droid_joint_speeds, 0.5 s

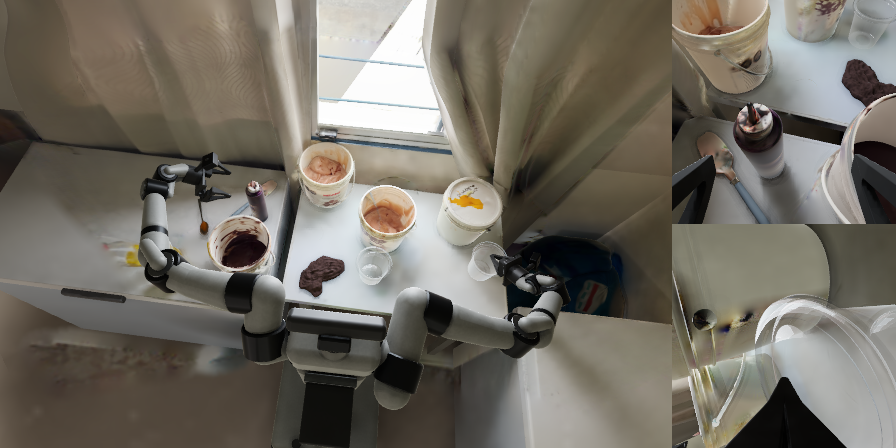R joints -14 77 -24 -59 125 56 -32, 406 -507 129, 74 45 -50, -41 -27 -87, 0. L joints -42 67 -31 -62 42 -14 -91, 482 391 292, 19 -79 -58, -97 -23 0, 85. Camera -164 -1 1346, 46 3 -89, 11 -99 2

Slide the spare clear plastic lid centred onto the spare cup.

[-0.08, -0.12, -0.05, 0.15, -0.15, 0.02, -0.09, 1.00, 0.00, 0.00, 0.00, 0.00, 0.00, 0.00, 0.00, 0.05]
